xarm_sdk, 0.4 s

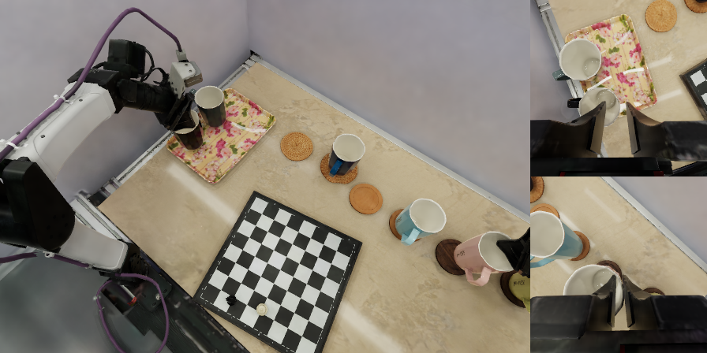R 562 -323 141, 57 52 -64, 69 -72 3, 12. L 365 430 163, 66 -25 -71, -34 -94 2, 34. Camera 142 -1 762, 32 27 -91, 62 -78 -1
right.set_servo_cartesian([562.2, -323.2, 141.1, 177.5, -50.3, 45.5])
right.set_gripper_position(113)
left.set_servo_cartesian([365.0, 429.6, 163.1, 178.6, -44.8, -19.1])
left.set_gripper_position(327)

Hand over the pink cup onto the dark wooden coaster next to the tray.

right.set_servo_cartesian([561.7, -316.7, 142.9, 179.7, -52.4, 45.6])
right.set_gripper_position(0)
left.set_servo_cartesian([365.0, 429.6, 163.2, 178.5, -44.7, -19.0])
